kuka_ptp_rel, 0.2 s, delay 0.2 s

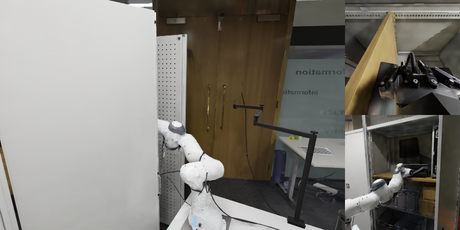R joints 134 -71 -84 -79 9 138 13, 758 235 584, 22 97 1, 0 -1 100, 47. Camera -284 891 915, 46 -86 -24, -88 -47 0

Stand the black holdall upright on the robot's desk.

PTP_REL {A1 0.05, A2 -0.09, A3 0.00, A4 0.03, A5 0.00, A6 -0.04, A7 0.05}
GRIP(47.8)
